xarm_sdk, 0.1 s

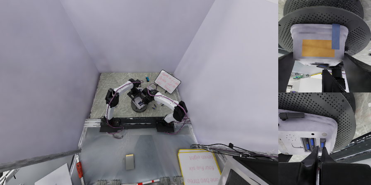R 192 -61 128, 17 15 -97, -74 -63 -22, 6. L 250 14 118, -15 -11 -98, 64 -77 -1, 85. Camera -160 12 972, 50 -3 -87, 1 -100 3
right.set_servo_cartesian([192.0, -60.7, 128.4, -167.1, 0.4, -49.7])
right.set_gripper_position(55)
left.set_servo_cartesian([249.6, 13.7, 118.4, -179.5, 10.4, 39.7])
left.set_gripper_position(749)

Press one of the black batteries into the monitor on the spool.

right.set_servo_cartesian([192.9, -59.6, 125.6, -167.6, -0.1, -50.2])
left.set_servo_cartesian([251.7, 26.0, 91.1, -175.1, 8.4, 41.1])
left.set_gripper_position(386)
